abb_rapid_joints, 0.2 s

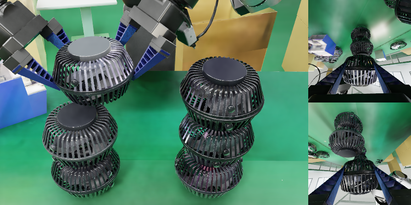R joints -54 -52 16 -72 -96 86 29, 480 -168 262, 13 64 -76, -98 20 0, 86. L joints -53 19 -19 -103 47 88 -84, 460 -62 267, 34 -55 -76, 86 52 1, 86. Camera 976 -3 596, -77 0 -63, 0 100 0
T_ROB_R: MoveAbsJ [-54.1,-52.0,16.0,-72.0,-96.3,85.9,29.4], vmax, fine, tool0;
T_ROB_R: g_MoveTo 86.3;
T_ROB_L: MoveAbsJ [-53.2,18.5,-18.8,-102.8,47.0,87.9,-83.6], vmax, fine, tool0;
T_ROB_L: g_MoveTo 86.2;

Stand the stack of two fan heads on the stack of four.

T_ROB_R: MoveAbsJ [-56.5,-51.4,16.1,-66.6,-96.4,86.9,26.4], vmax, fine, tool0;
T_ROB_R: g_MoveTo 85.2;
T_ROB_L: MoveAbsJ [-56.6,18.1,-20.3,-97.1,48.4,85.5,-82.6], vmax, fine, tool0;
T_ROB_L: g_MoveTo 85.9;
